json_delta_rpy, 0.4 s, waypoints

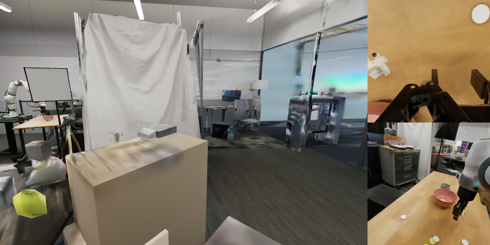R 504 47 74, -1 1 -100, -2 100 1, 45. Camera 2899 -3476 615, 7 98 -20, 100 -7 0

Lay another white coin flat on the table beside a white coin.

{"arm": {"position": {"x": -83.9, "y": 47.4, "z": -46.0}, "rotation": {"roll": -0.4, "pitch": -0.5, "yaw": -0.8}, "grip": 0.55}}
